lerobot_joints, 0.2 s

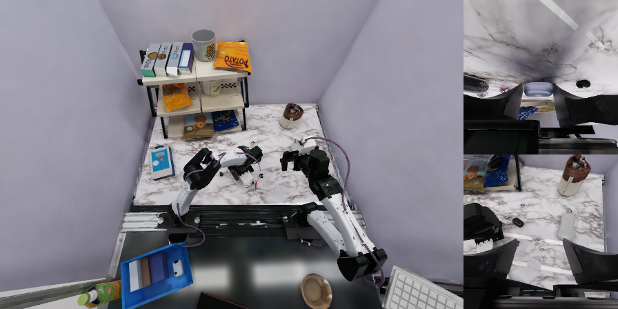R joints 13 36 35 -24 2 0, 252 -248 201, 88 18 -44, 21 -98 1, 104. L joints -53 124 87 -52 -12 95, 300 23 13, 18 12 -98, -53 85 1, 63. Camera -166 47 964, 49 0 -87, -1 -100 0
{"right_j1.pos": 13.3, "right_j2.pos": 35.9, "right_j3.pos": 34.9, "right_j4.pos": -24.4, "right_j5.pos": 1.8, "right_j6.pos": 0.0, "right_grip.pos": 100, "left_j1.pos": -53.5, "left_j2.pos": 124.2, "left_j3.pos": 86.8, "left_j4.pos": -51.9, "left_j5.pos": -11.6, "left_j6.pos": 94.6, "left_grip.pos": 60}

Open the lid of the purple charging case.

{"right_j1.pos": 13.3, "right_j2.pos": 35.9, "right_j3.pos": 34.9, "right_j4.pos": -24.4, "right_j5.pos": 1.8, "right_j6.pos": 0.0, "right_grip.pos": 96, "left_j1.pos": -53.5, "left_j2.pos": 124.1, "left_j3.pos": 87.4, "left_j4.pos": -52.6, "left_j5.pos": -11.6, "left_j6.pos": 94.1, "left_grip.pos": 21}
